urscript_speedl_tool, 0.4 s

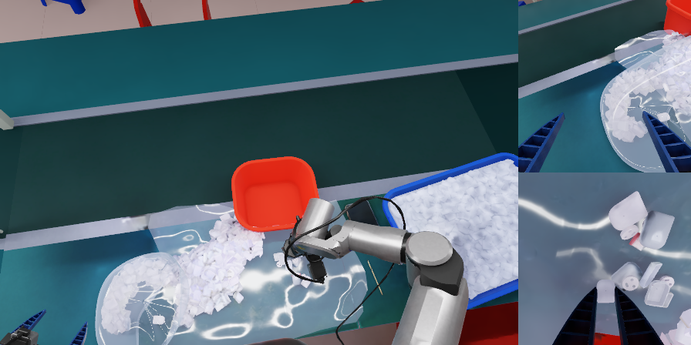R 127 1101 250, 0 100 0, -93 0 -36, 21. L -465 908 36, 18 57 80, 97 4 -25, 102. Camera 1115, 0 90 43, 100 0 0

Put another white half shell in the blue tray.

speedl(in_tool([0.001, -0.023, -0.068, 0.04, 0.01, 0.00]), a=5) # right
rq_move(255) # right
speedl(in_tool([0.000, 0.000, 0.000, 0.00, 0.00, 0.00]), a=5) # left
rq_move(0) # left
